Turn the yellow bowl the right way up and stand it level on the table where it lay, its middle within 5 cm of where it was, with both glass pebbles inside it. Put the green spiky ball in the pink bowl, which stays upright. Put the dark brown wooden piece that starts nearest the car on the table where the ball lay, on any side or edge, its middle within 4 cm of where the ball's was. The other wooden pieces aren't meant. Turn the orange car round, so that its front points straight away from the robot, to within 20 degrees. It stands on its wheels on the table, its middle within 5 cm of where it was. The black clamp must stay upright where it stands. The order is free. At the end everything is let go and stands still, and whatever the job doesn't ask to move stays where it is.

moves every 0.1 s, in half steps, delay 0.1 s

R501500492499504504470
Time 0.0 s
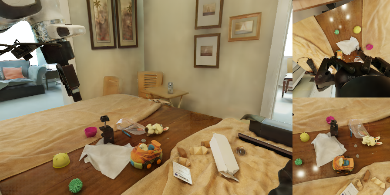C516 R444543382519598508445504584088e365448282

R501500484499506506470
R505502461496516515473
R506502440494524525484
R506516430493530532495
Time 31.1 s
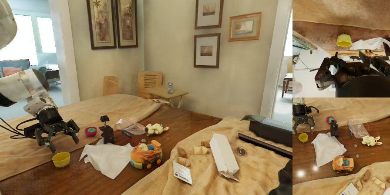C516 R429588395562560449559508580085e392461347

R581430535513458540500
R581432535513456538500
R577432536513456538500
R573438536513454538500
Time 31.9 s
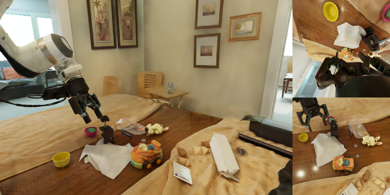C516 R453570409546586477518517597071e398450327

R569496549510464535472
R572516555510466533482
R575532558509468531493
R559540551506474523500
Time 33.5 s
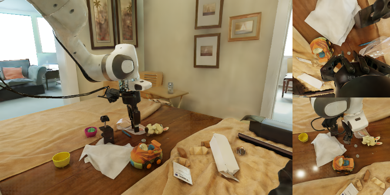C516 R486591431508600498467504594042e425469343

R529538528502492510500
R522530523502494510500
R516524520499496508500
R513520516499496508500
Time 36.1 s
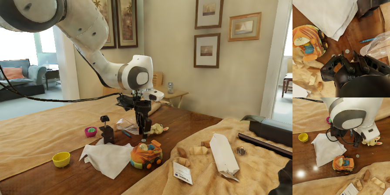C516 R492602436499600499461500592042e434481348

R507534507
R510530510
R512522510
R512516512
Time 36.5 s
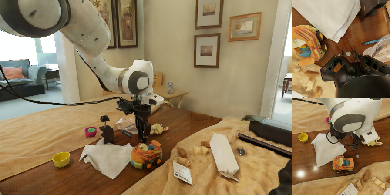C516 R491606435498600498460501592042e435483349

R512510510503500495500
R512506510503500495500
R510506510503500495460
R510506509503500495460
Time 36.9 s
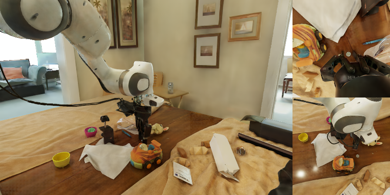C516 R492607436498600498460501592039e435484349

R510506509503500495462
R507506507503500495472
R505506503502502498482
R502506502502502498483
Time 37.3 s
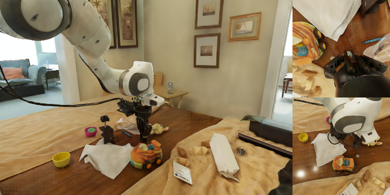C516 R493606437499600500460500592018e435484349

R500506500500502498483
R500506498
R499506496
R497506496
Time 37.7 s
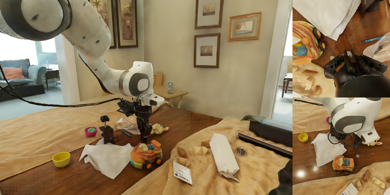C516 R493606437500600500461500592018e435484349

R497506496
R497498496
R497490496
R497466496
R497442496
R497430496
R497420496
R495430493
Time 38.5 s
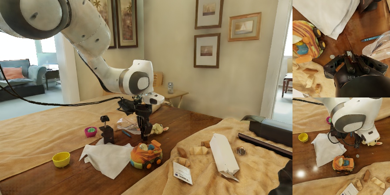C516 R494603438501600501461499592018e435483349

R490444490
R488458488
R485466486497500505490
R486472490
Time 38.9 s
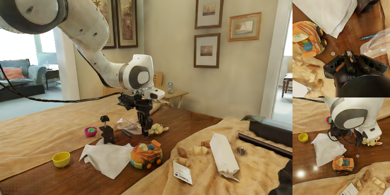C516 R494599438501600500461500592018e434481348

R488478492
R491488493
R493498495
R495504497
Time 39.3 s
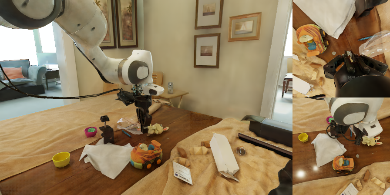C516 R493595437501600499461501592018e433479347

R500506498
R502504502
R503502504
R503500506
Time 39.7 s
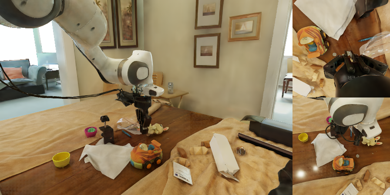C516 R493596436500600499462500592018e433479346

R503500506
R503500506
R503500506
R503500504
R503500504
R500496502
R496490499
R484476491
R473464482498498500490
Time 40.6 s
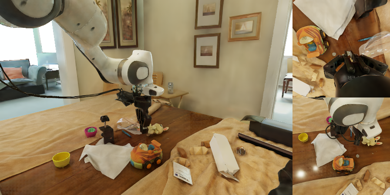C516 R492595437500600500461500592018e433477346

R453460463
R436458446494500501490
R423468430494500501490
R418476421494502501490
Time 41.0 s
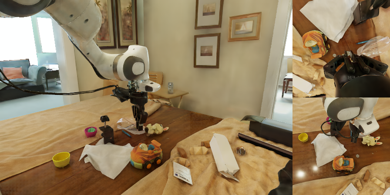C516 R486590433499600499459501591018e429472343

R421484420494504501490
R421490418496504501490
R421494418496506499490
R419494416496506499490
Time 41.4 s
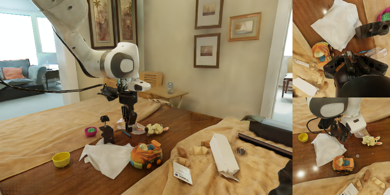C516 R475589423498600496458502591018e424464337

R438494435498506498490
R435492440
R431490443498506498490
R421492438
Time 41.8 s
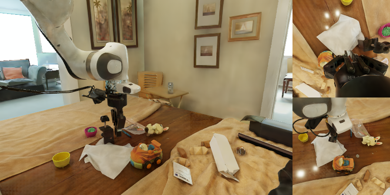C516 R466589415497600495459504591018e418458332

R439490452
R434490456
R428490459498504498490
R414490460
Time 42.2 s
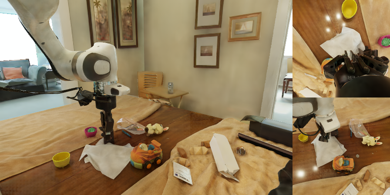C516 R456589408496600493459505591018e413454328

R432490469
R428490472499504496490
R424490470497506496490
R413492468497506496490
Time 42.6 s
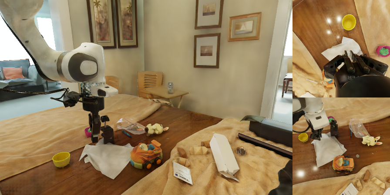C516 R445589404496600491458506591018e408451325

R431490475499506496490
R429494476499504496490
R426498472
R431502473
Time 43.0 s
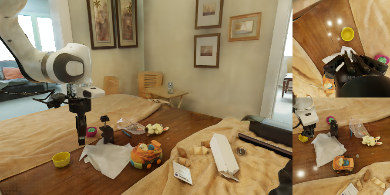C516 R434590400496599490459508591018e403449322

R432510471500504498490
R441514474
R450516478
R463512484500506498490
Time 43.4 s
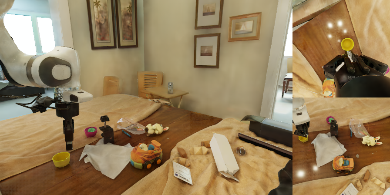C516 R424593395495599489458508590018e400448320

R472512491500506498490
R479512495501504496490
R484512499
R484514501
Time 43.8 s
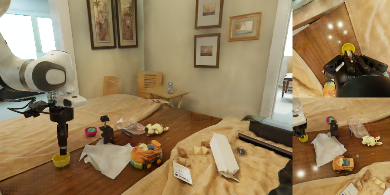C516 R421595393495599488459509591018e399448320

R486514502
R490510504
R495512507
R497516509
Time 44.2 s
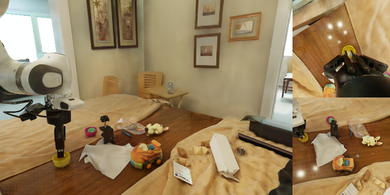C516 R420597392495599489459508591018e399448321

R498518511
R498514511500502498514
R498510511500502498506
R500506510500502498506
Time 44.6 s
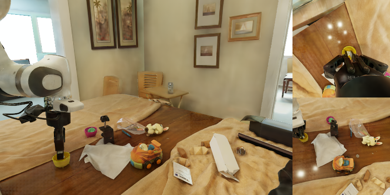C516 R419599392495599489459508591026e400448321

R502504512
R502504512
R502504512
R500504510
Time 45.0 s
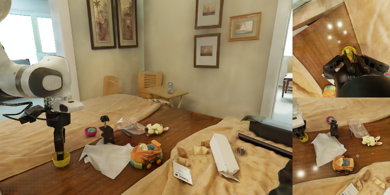C516 R419599392496599489460508591024e400448322

R501502508
R503500506
R505500503
hold
